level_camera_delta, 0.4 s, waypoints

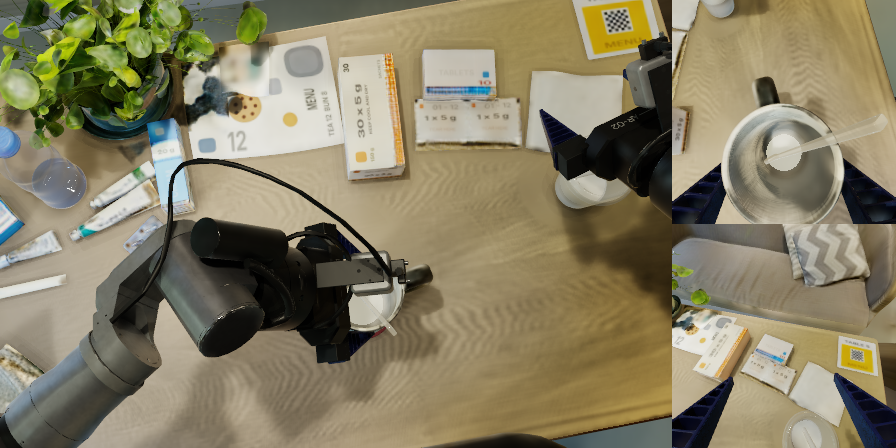R 273 781 314, -37 57 74, 90 0 44, 103. L 34 922 114, 61 79 6, 10 0 -99, 91. Camera 1040, 0 98 21, 100 0 0

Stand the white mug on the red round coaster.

L501513500500500500459
